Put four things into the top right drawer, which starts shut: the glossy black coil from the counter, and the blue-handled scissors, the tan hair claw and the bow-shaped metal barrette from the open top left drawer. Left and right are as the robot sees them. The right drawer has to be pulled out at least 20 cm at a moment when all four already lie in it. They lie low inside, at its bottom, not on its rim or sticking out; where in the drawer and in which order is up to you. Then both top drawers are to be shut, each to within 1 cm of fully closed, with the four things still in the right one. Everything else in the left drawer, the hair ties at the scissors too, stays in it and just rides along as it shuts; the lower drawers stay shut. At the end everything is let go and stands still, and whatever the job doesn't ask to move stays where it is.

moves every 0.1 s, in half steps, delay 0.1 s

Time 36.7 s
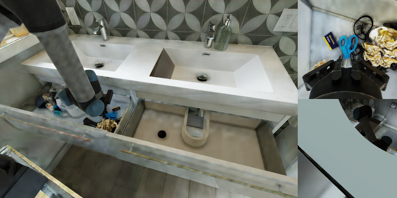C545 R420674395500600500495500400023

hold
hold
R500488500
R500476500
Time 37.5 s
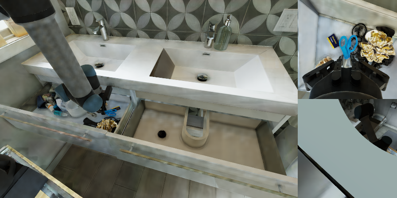C545 R420665394500600500495500400023

R504480500
R501492498
hold
hold
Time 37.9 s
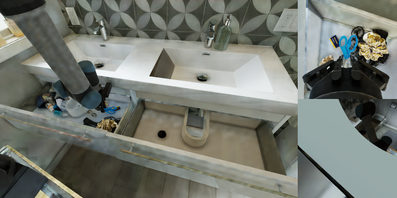C545 R421661394500600500495500400023

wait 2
R509490493
R516482487
R537456471
R552438460
R575422443
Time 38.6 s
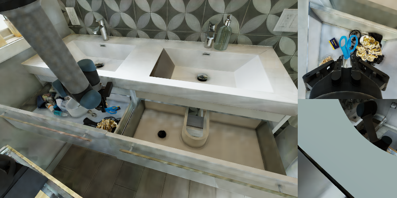C545 R425656391500600500495500400023

R587422435
R600448423
R609474417
R613496412
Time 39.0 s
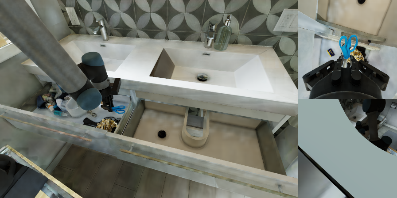C545 R441644379500600500495500400023

R615498413
R613500412
R615500411
R607504417
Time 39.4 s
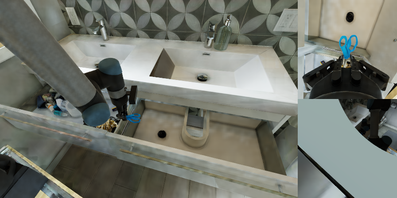C545 R462644362501600500495500400023

R600506423
R571530444
R550552459
R520596482499502502490
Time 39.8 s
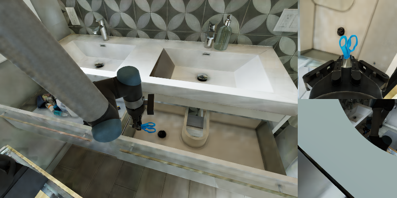C545 R479646350501600500494500400023

R509620493
R500628500
R500618500
R498586499
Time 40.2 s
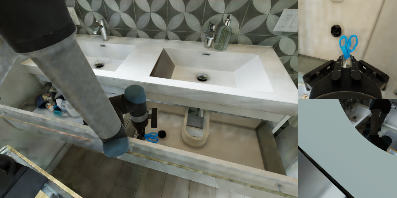C545 R481666348500600500494500400023

R498560499
R500526500
R500512500
hold
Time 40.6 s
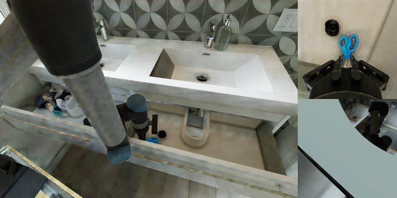C545 R481676348500600500494500400023

hold
R500502500500500500516
R500502500500500500516
R500502500500500500516
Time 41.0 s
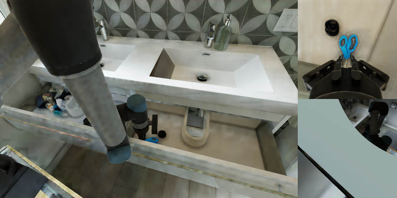C545 R481676348500600500494500400026

R500502500500500500508
R500488500
R500474500
R490438505500502500500
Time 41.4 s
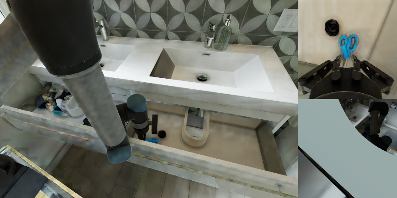C545 R481675348500600500494500400038

R481414510500506500500
R455396528500514500500
R435398541500522500500
R407418559500524500500
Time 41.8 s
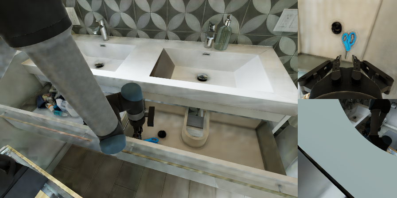C545 R475660351500600500488500401038

R397440563500524500500
R383470571500522500500
R380484572500520500500
R378496573500520500500
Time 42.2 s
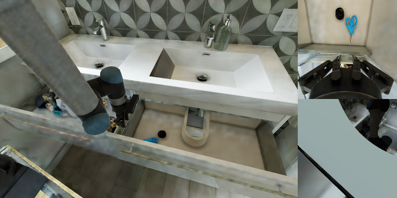C545 R456651363499600500473500404038

R378496573500520500500
R378496573500520500500
R378496573501518498500
R380508572501520498500
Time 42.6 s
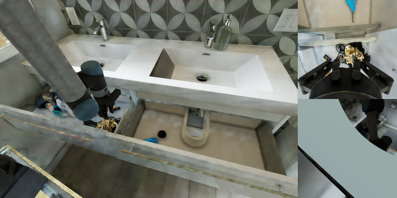C545 R434651376499600500461499408038

R381520570500522500500
R387544566500524500500
R392558564500524500500
R406568554500522500500
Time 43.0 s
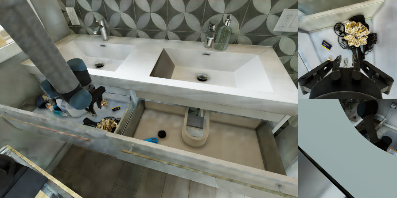C545 R412656389500600500449500414038

R418564548499520502500
R443548532500514500500
R459532523500510500500
R484514509
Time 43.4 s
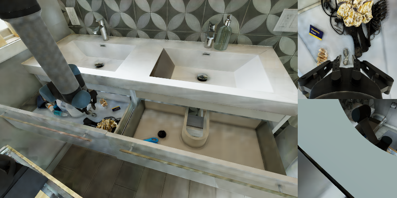C545 R399666397499600500439499421038

R492506503
hold
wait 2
R497510501
R497520501
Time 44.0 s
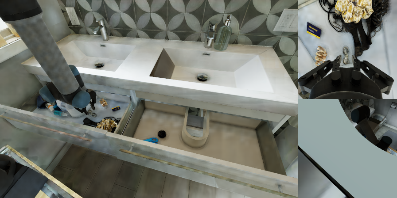C545 R397668398500600500438500422038

R497530501
R498532499
R497528501
R499520502
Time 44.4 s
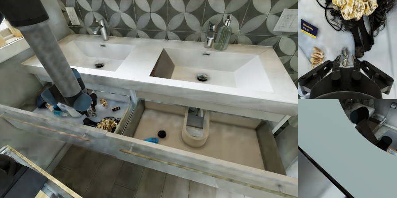C545 R397673398499600500438499422038

R499510502
R502504501
hold
hold
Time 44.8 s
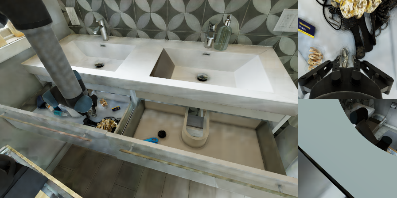C545 R397674398499600500438499422038

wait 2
R500500500500500500462
R500500500500500500462
R500500500500500500464
R500500500500500500475
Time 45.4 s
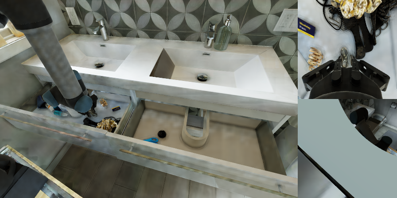C545 R397675398499600500438499422025

R500500500500500500475
R500500500500500500475
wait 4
R500488500
R500476500
R504452501
R506434500
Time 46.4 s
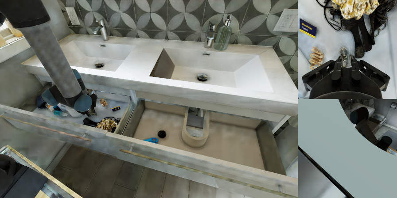C545 R397672398499600500438499422025

R507438498
R507454498
R504478500
R502488501
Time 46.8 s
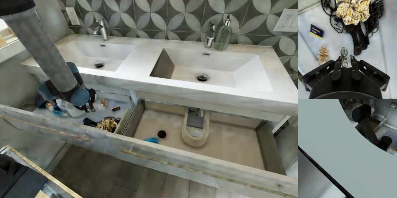C545 R398663398499600500438499422025

R500496500
R500496500
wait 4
R512492496
R524486492
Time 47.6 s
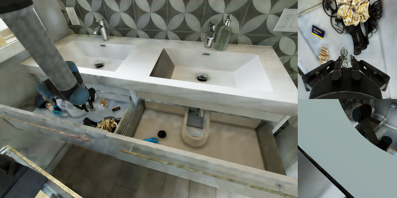C545 R398662398499600500438499422025

R555468480
R579458472
R609450460
R622454455
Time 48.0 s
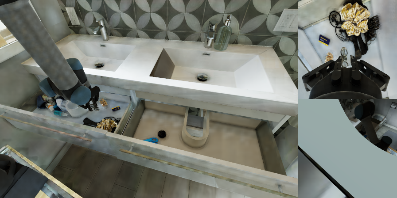C545 R409656394499600500438499422025

R633466450
R636478451
R639492450
R639496450
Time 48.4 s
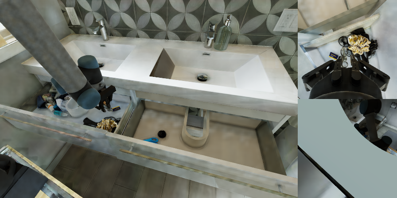C545 R433650385499600500438499422025

R639500450
R639500450
R640502448
R638504448
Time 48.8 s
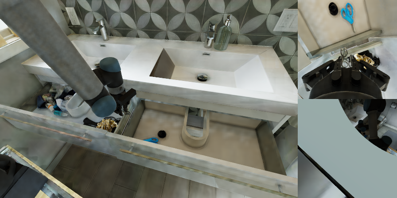C545 R458650376500600500438500422025

R628518450
R620532456
R585566468
R555590478
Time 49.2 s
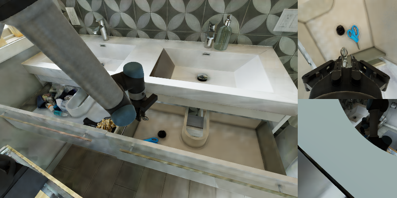C545 R481653367500600500438500422025

R519612490
R508614495
R499590497
R501562498
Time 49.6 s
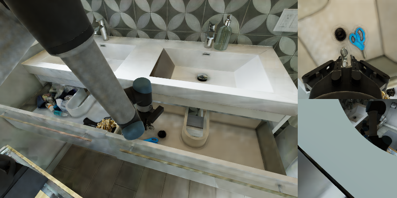C545 R486671366499600500438500422025

R501528498
R501516498
R501506498
R501506498
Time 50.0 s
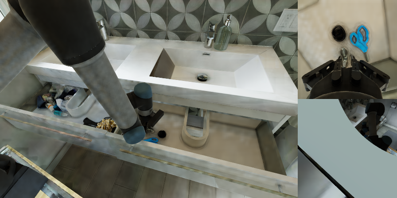C545 R486676366499600500438500422025

R501506498
R501506498
R500504500
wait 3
R500500500501500498533
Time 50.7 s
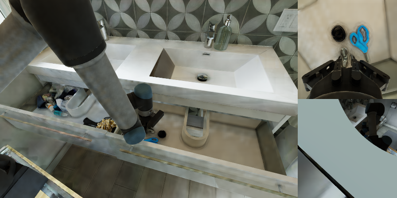C545 R486677365499600500438499422025

R500500500501500498533
R498500499500500500533
R498500499500500500524
R500486500500500500511
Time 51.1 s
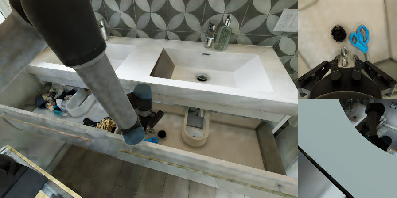C545 R486677365500600500438500422053

R500470500
R497432501502502501500
R497404501503504499500
R479390516508512501500
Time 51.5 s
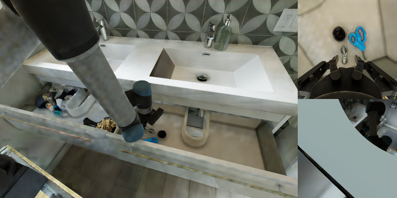C545 R486670365500600500437500422059

R458398527512518502500
R420422547516522504500
R399442558516524504500
R382468568516524504500
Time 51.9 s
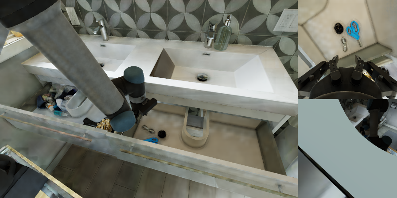C545 R476654371498600508429504430059

R379480571516524504500
R376494573516522504500
R376498573515522506500
R380506574516522508500
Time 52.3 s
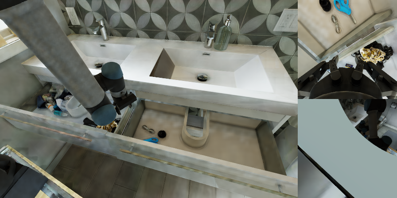C545 R454651384497598518419508442059

R380512574516524508500
R383524575516524508500
R385532576515524510500
R399538573515522512500
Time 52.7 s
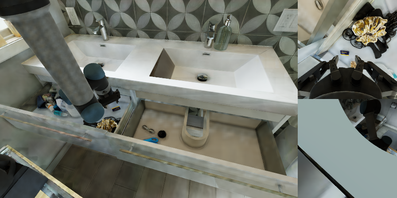C545 R432654398496596528411509456059

R412540569515522512500
R440532550510516508500
R460522532507510505500
R484508513
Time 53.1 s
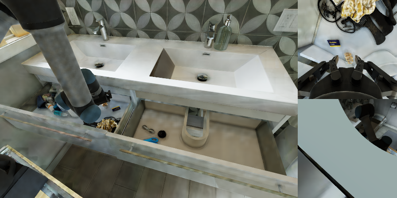C545 R418660409494593536406507468059

R493504506
hold
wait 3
R493502506502506501500
R487504512502510501500
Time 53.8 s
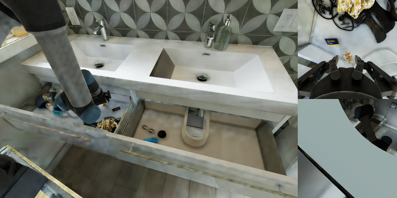C545 R416661410494593537405506469059

R488522519502510501500
R492538521
R497550520
R497548518
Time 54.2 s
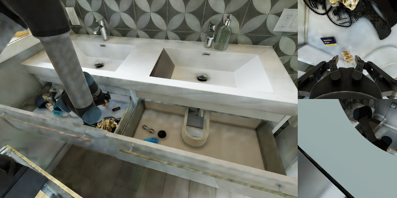C545 R415666413496592538404506474059

R499538515
R498528510
R498512506
R499506502
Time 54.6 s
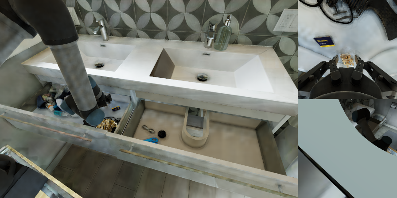C545 R414672416496592538404506474059

hold
hold
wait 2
R500498500500500500460
R500498500500500500460
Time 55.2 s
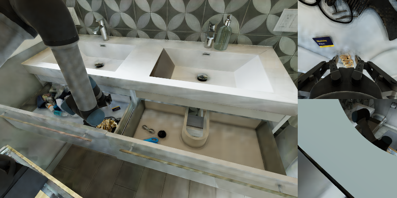C545 R414673416496592538404506474058

R500498500500500500460
R500498500500500500460
R501500498500500500466
R501500498500500500466
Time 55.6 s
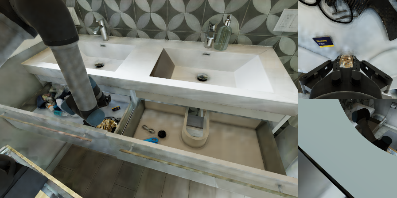C545 R414673416496592538404506474034

R501500498500500500466
hold
R501488496
R501478492
R506456483
R509442476
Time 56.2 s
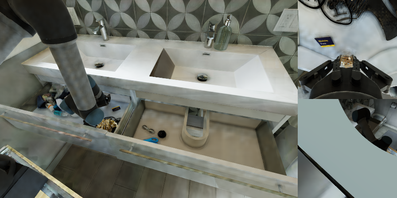C545 R414670414496592538404506474034

R511444476
R508460484
R505480493
R503492497
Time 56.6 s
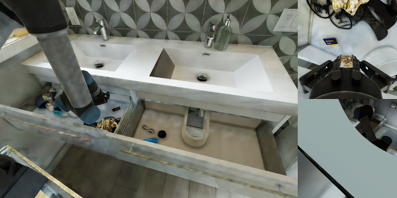C545 R416662411496592538404506474034

hold
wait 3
R509492493
R521486484497500501490
R548470463
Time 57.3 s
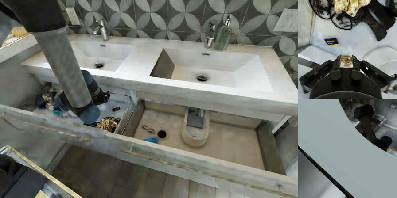C545 R417661410495592538404506474034

R569458447496500500490
R595448429494500498490
R610448426494500498490
R625466430494500498490
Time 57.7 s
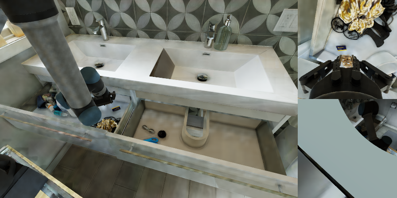C545 R430653400495594535404505473034

R632484439
R639496444496500499490
R641496445496500499490
R641496445
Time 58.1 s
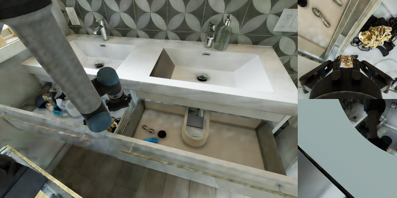C545 R454650388496595532404505473034

R641498445496500499490
R634504451496500499490
R628512457494500500490
R610548476
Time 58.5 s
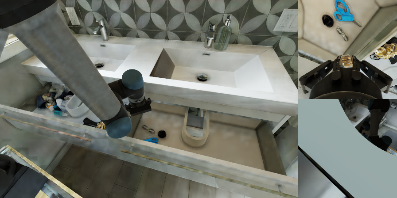C545 R479650378496595530404505473034

R599578493494500500490
R570604512
R551606517
R521584517
